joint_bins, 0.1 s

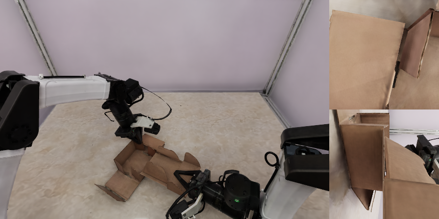R joints 68 117 21 87 14 -90, 195 -37 83, 59 79 -15, 7 14 99, 1. L joints -34 128 103 -59 20 72, 344 101 62, -12 -34 -93, -96 29 2, 0. Camera -86 4 580, 76 0 -65, 0 -100 0

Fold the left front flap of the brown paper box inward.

127 128 128 129 126 128 0 126 131 134 122 123 137 0
